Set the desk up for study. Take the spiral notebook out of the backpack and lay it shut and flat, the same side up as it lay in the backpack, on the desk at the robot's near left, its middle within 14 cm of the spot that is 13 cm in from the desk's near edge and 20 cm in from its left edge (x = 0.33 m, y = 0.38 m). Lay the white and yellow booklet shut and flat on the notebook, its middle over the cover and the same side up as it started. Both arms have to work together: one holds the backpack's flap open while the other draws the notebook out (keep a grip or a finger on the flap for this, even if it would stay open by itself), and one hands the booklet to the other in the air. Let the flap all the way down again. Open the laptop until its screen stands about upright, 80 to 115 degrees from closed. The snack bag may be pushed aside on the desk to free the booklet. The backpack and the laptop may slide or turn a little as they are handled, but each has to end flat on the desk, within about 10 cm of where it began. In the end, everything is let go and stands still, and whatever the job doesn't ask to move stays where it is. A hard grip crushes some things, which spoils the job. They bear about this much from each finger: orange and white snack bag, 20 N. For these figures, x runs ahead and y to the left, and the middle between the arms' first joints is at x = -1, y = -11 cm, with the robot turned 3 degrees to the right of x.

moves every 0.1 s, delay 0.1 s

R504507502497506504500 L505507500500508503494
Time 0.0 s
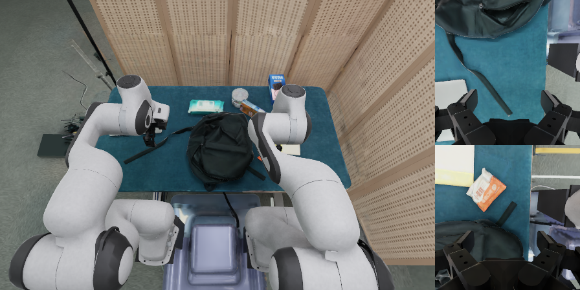C562 R559714359501600496498496400085e556626244 L435709369499600501495501400085e431626249

R508514504494513508500 L510514501500516505494
R512520506490518513491 L515522501500522508488
R513525508488522515491 L517528501499526510493
R513527510486523516488 L518531501499527511488
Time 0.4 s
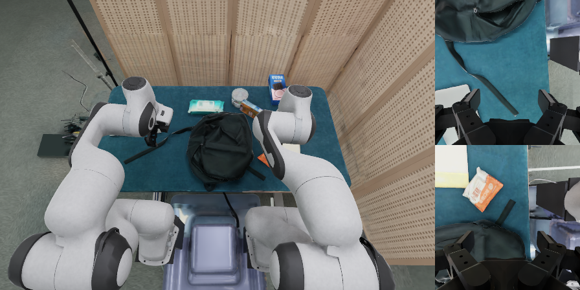C562 R562717359492599492486491401077e556624248 L439712369495600503478501402072e431626250

R511527511486523516495 L517532502499528511494
R509526510486523516492 L516531503498528511489
R508525509486523516500 L515531502498528511494
R506524506486523516493 L515530501498528511490
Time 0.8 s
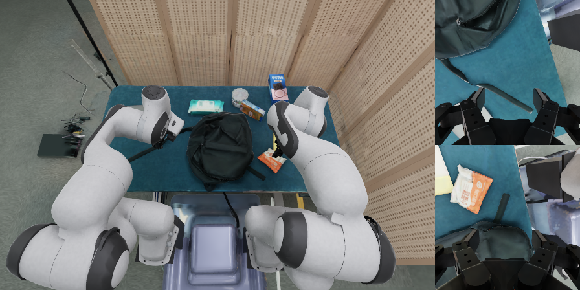C562 R566724361474596485467477408068e558620260 L444719369486599505453498412060e430625252

R505523504485523516500 L516529500498527511494
R503523502485523517494 L516528498498527511491
R502522501486523517500 L517527496498528511495
R501522499486522516495 L517526494498528511492
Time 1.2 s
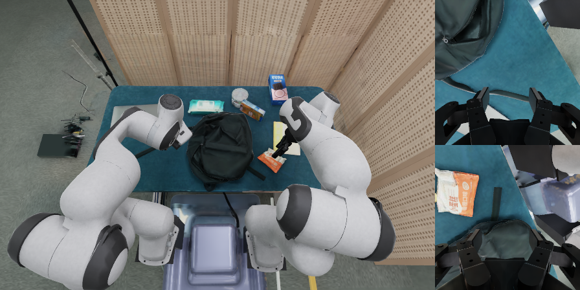C562 R567731361456588482453461421062e561618271 L449726368478597508432491428050e429623255

R500522498486522516500 L516525493498528511500
R498521495486522516495 L516524491497527512493
R496521494486523517500 L516523490497527512500
R494521491486523517500 L516522488497527512495
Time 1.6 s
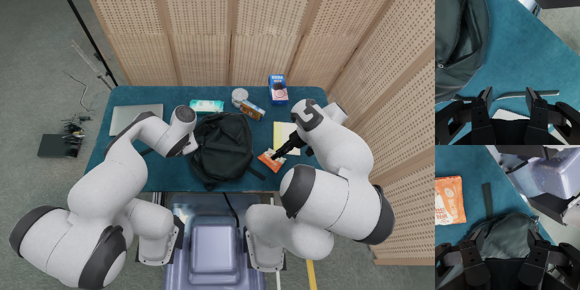C562 R567737359440578484445445437057e563618280 L454731366471595513416482448043e429623257

R492522489486523517500 L517522487497527512500
R488523484486523516500 L517521485497527512500
R485522481487523516500 L517520484497527513500
R482521478487523516500 L516519482497527513500
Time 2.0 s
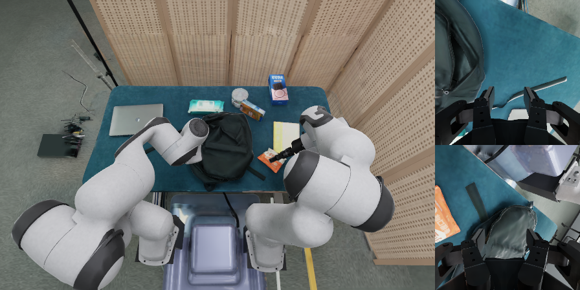C562 R565743355426567490443431457057e566619286 L459736362465591520409471471041e428623257

R480520476487523517500 L516518481496527513500
R479519474487523517500 L516518479496527513500
R478519474487523517500 L516517478496527513500
R477520474487523517500 L516516477496527514500
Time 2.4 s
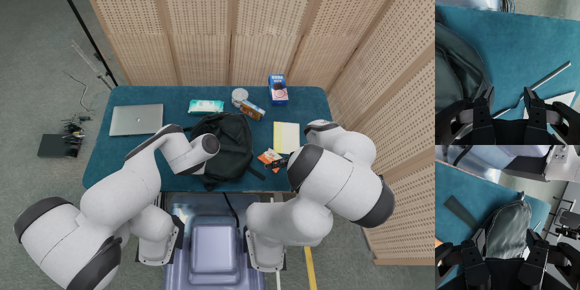C562 R559749348416555501447419477057e568619289 L464739356460588527409459496041e428623257

R476521475487523517500 L516515476496526514500
R474522478487523517500 L515515476496526515500
R472524480488523517500 L514514475496526515500
R470526485489523516500 L513514476496525515500e497496514
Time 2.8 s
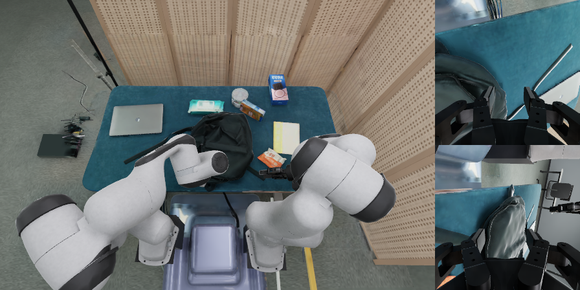C562 R552754342410542514457410498057e571621295 L470742349458583535416449521041e426623257

R470527488490521515500 L511513477496523515500e498495515
R476524491492516512500 L508511482497518512500
R479521495494512510500 L506510486497515510500
R482519500496510508500 L503508489498512509500
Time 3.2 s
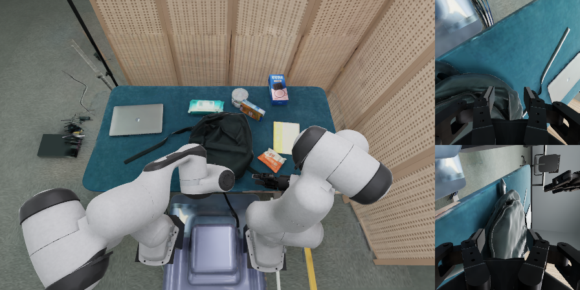C562 R544760339410533527470406514057e574624304 L474745343457580542428442537041e425622259

R483516502497508507500 L501507492498510508500
R484514502497507506500 L500506493499508507500
R486512501498506505500 L500506494499507507500
R487511501499505504500 L499505494499506506500
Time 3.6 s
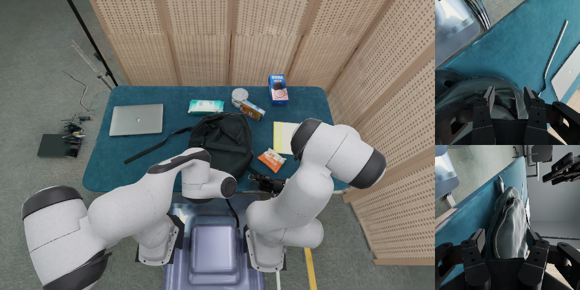C562 R540764339410530532476405519057e576627312 L475746341457579544433440543041e425622260

R488510501499505504500 L499505494499506506500
R488510501499505504500 L499505494499506506500
R488510501499505504500 L499505494499506506500
R491508500499504503500 L498505495500505505500e502496512
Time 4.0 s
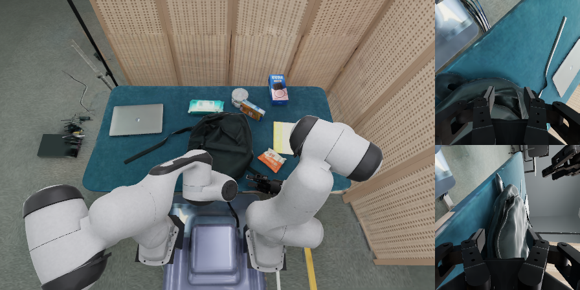C562 R537766340411528535479405521057e576629317 L476746340457578545437438547041e425622260

R493507499500503502500 L497505497500503505500e503496512
R495505500 L497505497500502504500
R496504501 L496505498500500503500
R496503501 L496505499
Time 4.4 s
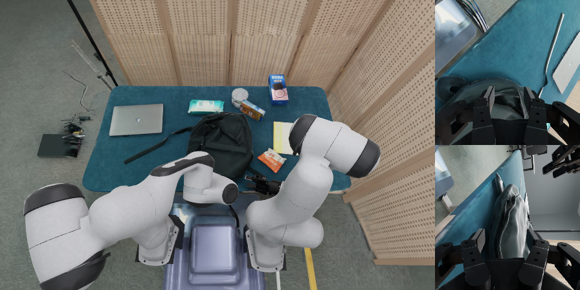C562 R537767340411527536480405522057e577631319 L476746339457577547440437549041e425622261

R496503500 L497504499
R496503499 L499503499
R498503499
R499502499
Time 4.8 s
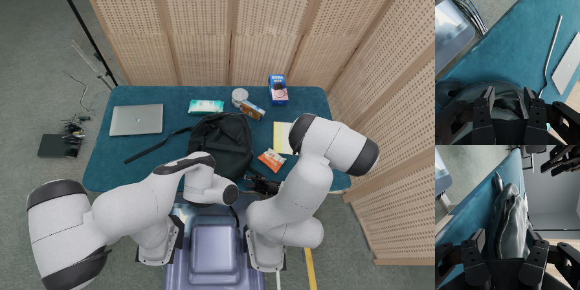C562 R536767340411526537481404522057e577631320 L475748339455576547441436549041e425621263

L502498501
R502499501 L502497502
R502499502 L502498501
R502499502 L501498501
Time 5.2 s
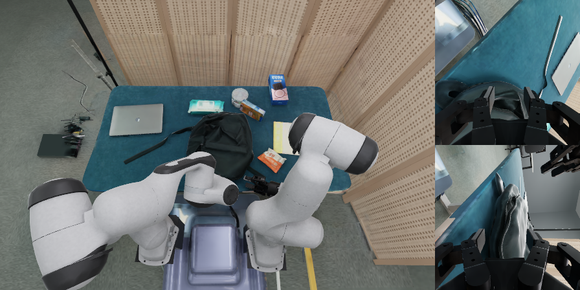C562 R535768339411526538481404522057e577632321 L475747339455576547441436548041e426621263

R501499502
R501499502
R500499501
hold
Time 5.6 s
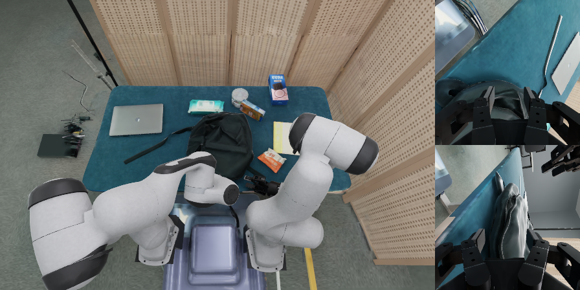C562 R536768340411526538481404522057e577632321 L475747339455576547440436548041e426621263

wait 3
R487503506
R473506511
R473507510
R473509505
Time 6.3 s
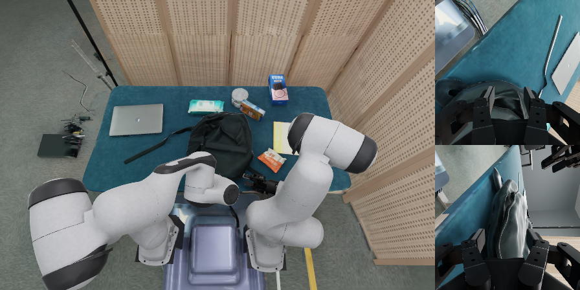C562 R532768344412525539482404521057e576632322 L475747339455576547440436548041e426621263

R476511501
R485511499498499499460
R491510496498499499460
R496509495499499498460
